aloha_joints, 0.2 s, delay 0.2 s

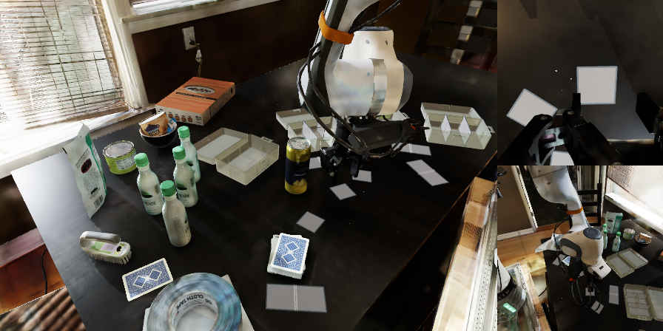R joints 21 25 -26 -150 55 167 -23, 376 -115 55, 0 -1 -100, 55 83 0, 58. Camera 195 495 546, 49 -63 -60, -80 -60 -3
[0.361, 0.440, -0.458, -2.610, 0.963, 2.913, -0.404, 0.66]

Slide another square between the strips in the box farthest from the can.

[0.256, 0.512, -0.352, -2.566, 1.089, 2.950, -0.539, 0.66]
